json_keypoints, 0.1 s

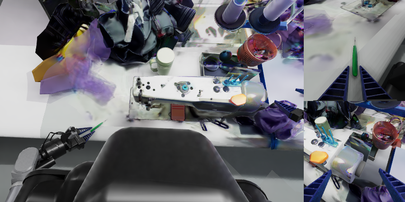R 334 -511 318, 70 41 -59, 49 -87 -3, 103. L 216 313 9, 57 -64 -51, -74 -67 0, 24. Camera 120 -15 865, 30 1 -95, 4 -100 0
{"right": {"points": [250.7, -559.7, 389.1, 304.0, -456.8, 319.9, 364.3, -564.4, 316.4]}, "left": {"points": [147.4, 389.3, 70.2, 199.8, 297.8, 8.7, 232.8, 327.6, 8.7]}}

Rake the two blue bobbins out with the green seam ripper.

{"left": {"points": [146.9, 389.4, 70.5, 208.8, 306.0, 9.4, 223.7, 319.4, 9.5]}}
